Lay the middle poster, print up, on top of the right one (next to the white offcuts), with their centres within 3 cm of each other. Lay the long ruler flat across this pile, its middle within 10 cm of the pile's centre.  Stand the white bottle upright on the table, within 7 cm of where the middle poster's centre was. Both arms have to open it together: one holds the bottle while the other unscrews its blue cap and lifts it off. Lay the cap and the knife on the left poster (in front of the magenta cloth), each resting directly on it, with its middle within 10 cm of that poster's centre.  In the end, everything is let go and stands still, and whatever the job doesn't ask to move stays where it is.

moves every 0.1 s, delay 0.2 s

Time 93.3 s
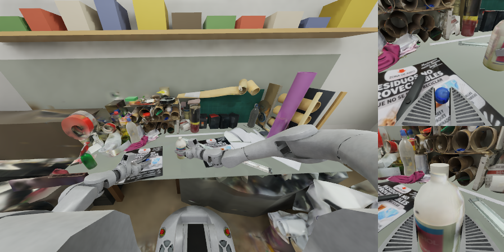C531 R479642408435541564571501571090e595562310 L425650385529550582595499467028e399581233 E500530

hold
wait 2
L500505500
L500512500
L500516500
L500511501
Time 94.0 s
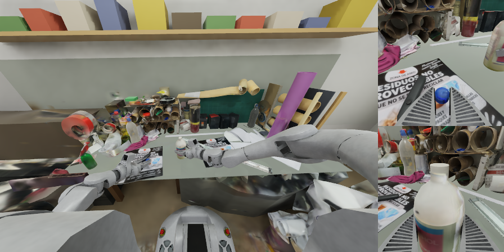C531 R479642408435541564571501571090e595562310 L425651385529549582595500467028e399582233 E500530

L500507501
L501506500
L501506500
L501506500
L501504500
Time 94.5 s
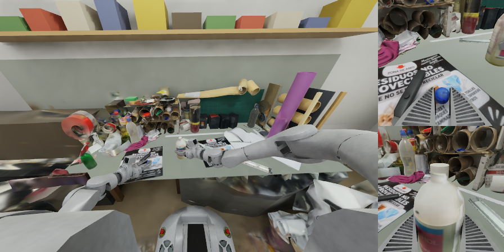C531 R479642408435541564571501571090e595562310 L425656385529549582595499467028e400583234 E500530

hold
R500500500500500500531 L501501500500500500523
R500500500500500500531 L501501500500500500523
R500500500500500500519 L500500500500500500521
hold
